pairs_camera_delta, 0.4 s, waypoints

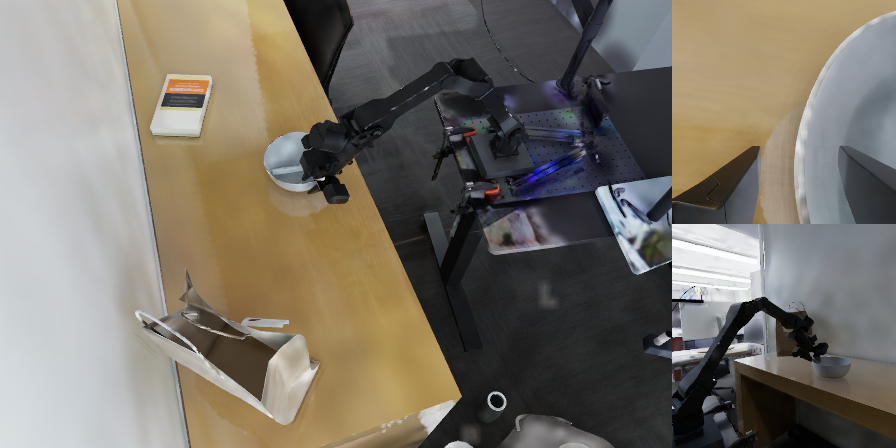R -68 -99 1264, -60 49 63, -37 -87 32, 36. Camera 1075, 0 -53 -84

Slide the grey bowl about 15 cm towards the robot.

grip=-36
